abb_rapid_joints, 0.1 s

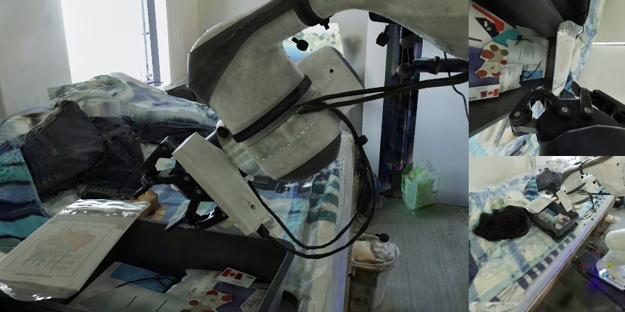R joints -42 -28 45 -149 99 162 -3, 540 -14 204, 75 10 -65, 64 15 76, 63. Camera 206 490 521, 35 -86 -36, -92 -38 0
MoveAbsJ [-42.2,-28.1,45.2,-148.5,99.3,162.5,-3.1], vmax, fine, tool0;
g_MoveTo 63.5;

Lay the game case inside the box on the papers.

MoveAbsJ [-45.8,-25.3,39.3,-146.1,73.7,151.5,5.4], vmax, fine, tool0;
g_MoveTo 63.6;
